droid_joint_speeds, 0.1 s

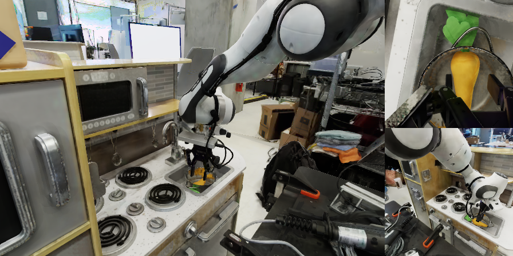R joints -10 78 -11 -64 28 132 42, 666 -171 70, -5 20 -98, 96 27 0, 51. Camera 231 397 542, 60 -72 -36, -76 -65 4

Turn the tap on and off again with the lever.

[0.00, -0.39, 0.02, -0.39, 0.08, 0.18, -0.03, 0.44]
